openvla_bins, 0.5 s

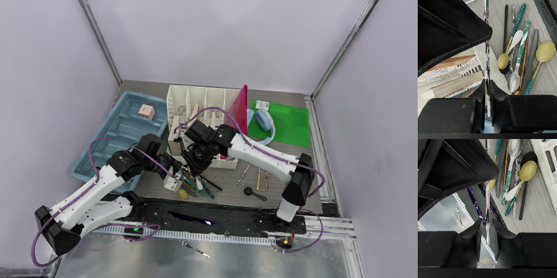R -54 125 827, -52 46 72, 52 -50 69, 18. L -114 104 857, 73 26 63, -46 87 16, 5. Camera 978, 2 -51 -86

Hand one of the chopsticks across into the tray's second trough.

127 128 128 128 128 128 56 128 128 128 128 128 128 0
